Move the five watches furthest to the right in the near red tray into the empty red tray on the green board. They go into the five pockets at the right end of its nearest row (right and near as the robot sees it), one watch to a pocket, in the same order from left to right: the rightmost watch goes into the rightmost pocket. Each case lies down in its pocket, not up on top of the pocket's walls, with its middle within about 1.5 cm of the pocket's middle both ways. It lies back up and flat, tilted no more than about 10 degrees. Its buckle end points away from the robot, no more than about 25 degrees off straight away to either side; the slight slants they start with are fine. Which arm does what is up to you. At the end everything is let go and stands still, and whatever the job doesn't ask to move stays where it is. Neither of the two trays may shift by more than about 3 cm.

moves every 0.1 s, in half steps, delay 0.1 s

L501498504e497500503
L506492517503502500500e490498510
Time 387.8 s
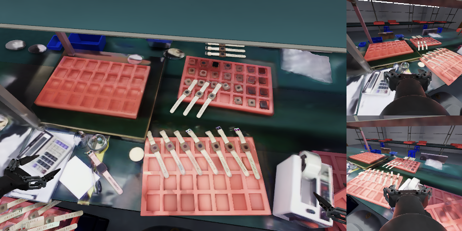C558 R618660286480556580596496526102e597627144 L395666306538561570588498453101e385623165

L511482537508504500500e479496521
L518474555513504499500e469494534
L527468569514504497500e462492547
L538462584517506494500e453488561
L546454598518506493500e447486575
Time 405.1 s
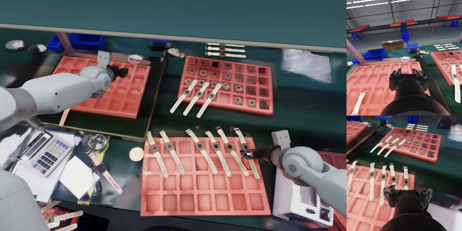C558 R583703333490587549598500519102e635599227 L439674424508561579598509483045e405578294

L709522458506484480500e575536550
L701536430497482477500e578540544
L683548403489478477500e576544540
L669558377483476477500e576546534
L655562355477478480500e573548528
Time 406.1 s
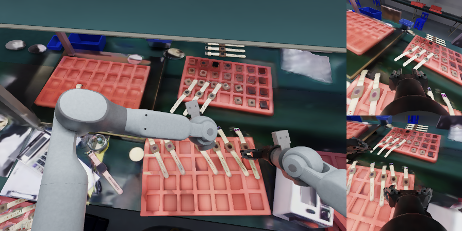C558 R583703333490587549598500519102e635599227 L519697372495575565594482528045e442600312

L557524350470490496500e541530502
L539516377476494499500e533526502
L527510408482496499500e523520500
L516504445489498500500e514510500
L507498479e507504499
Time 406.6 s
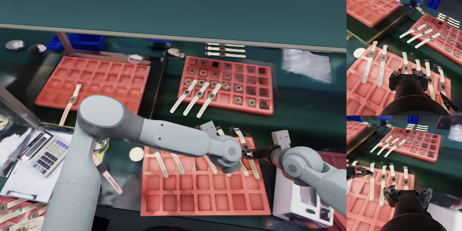C558 R583703333490587549598500519102e635599227 L531703337491589544591489541045e452608313

L503498494
hold
hold
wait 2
R497510506500500500460 L499508507
R496520513500500500460 L496518513
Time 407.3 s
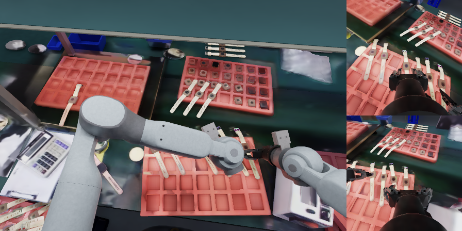C558 R582703333490586549598500519097e635599227 L531704335491590543591489541045e452609313

R497518506500498500460 L494516511e487542501
R497518506499498501472 L494516511e486552500
R496522510499500501484e490480535 L499522510
R497516508499500499493e490478533 L499514510
R499516507 L497516511
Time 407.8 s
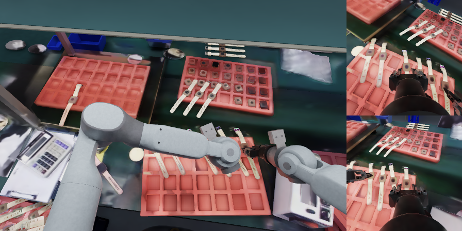C558 R581708336490587549598500520047e633597234 L531708337491590543591490540045e450617313

R497520511 L497522514500498500500
R497518506 L494518511e496524499
R499512504 L497510508e496522499
R497510506 L499510504
R497510506500500503495e493490518 L497512508
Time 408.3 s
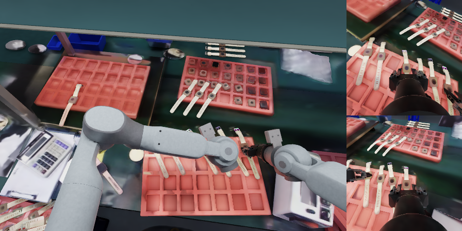C558 R581711338491587549598499520047e632596239 L530712339491590542591490541045e450621312

R496510504500500503495e493488518 L497510508
R501506501499498499480 L497506506500500500480
R500502500499498499482 L497506503500500500480
R497500500500500500488 L496506501500500500486
R499500499500500500490 L497506500500500500489
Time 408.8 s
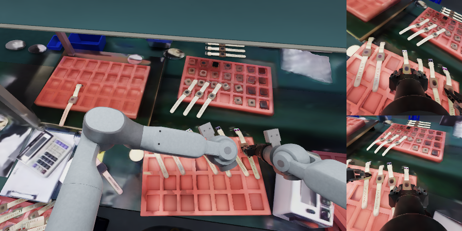C558 R581713339490587549598500520037e630594242 L530713340491590543591489541037e450622312

R499500499500500500490 L497504500500500500489
R499500499500500500490 L497506500500498500489
R499480499 L496470501
R499460499 L493434501
R497448503 L487412510500510503490
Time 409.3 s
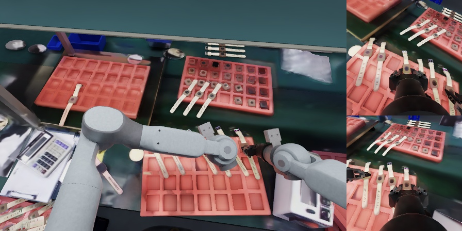C558 R581711338490587548598500520037e631593240 L529709340491590542590490542037e448620312

R499446504 L477416511500518506490
R499444504 L463424514497522508490
R499444504 L460424517497524508490
R499444504e496470482 L456428521497524508490
R500446503e493464484 L455428520497526508490
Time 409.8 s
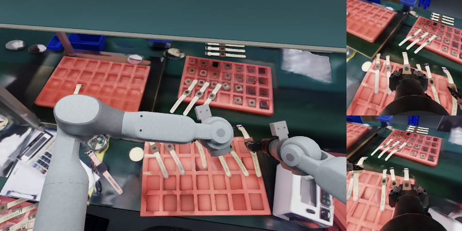C558 R581698338490587548598500520037e632591234 L522689344492590542597496525037e439607312

R500466503 L472458511499514504490
R499488501 L492484503
L501502496
hold
hold
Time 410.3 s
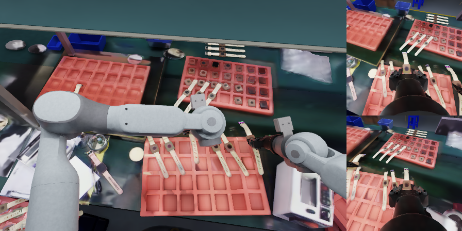C558 R581692339490587549598500520037e631587233 L517682346493591542599499517037e432602311

L499500507501502501490e500496500
L493500527506502500490e494490497
L481496558511502500490e483482494
L463492588517502500490e472476491
L449486610520504500490e462470487
L433482626521506501490e455466483
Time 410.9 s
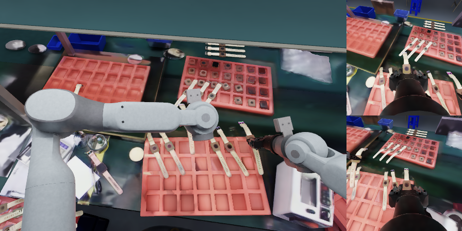C558 R581692339490587549598500520037e631587233 L514682356495587548599498514037e430600310

L416478634523508503490e448462479
L398476635523510506490e443458474
L381474633521510507490e441456469
L364472624518510507490e438458463
L346472608514510509490e435460457
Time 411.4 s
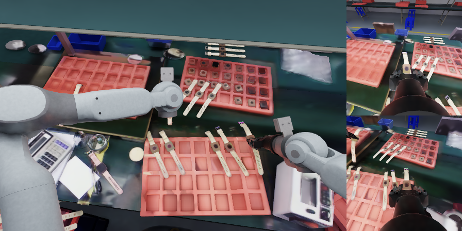C558 R581692339490587549598500520037e631587233 L491676391499575566600499502037e415589303

L331478589507510510490e434462453
L323484569503510508490e436466450
L315490546499508507490e436470448
L310500522493506507490e441476446
L316508500489504506490e445482448
